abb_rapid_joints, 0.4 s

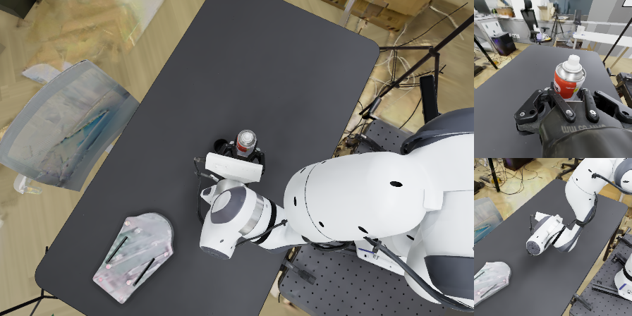R joints 3 18 24 -136 -75 105 -27, 481 1 154, 29 -84 -45, -95 -32 -2, 54. Camera 382 203 973, 11 -17 -98, -84 -55 0
MoveAbsJ [2.6,18.0,23.6,-136.2,-74.8,105.5,-27.3], vmax, fine, tool0;
g_MoveTo 53.7;

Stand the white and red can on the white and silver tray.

MoveAbsJ [6.7,20.4,25.9,-132.8,-76.8,102.7,-29.5], vmax, fine, tool0;
g_MoveTo 13.7;
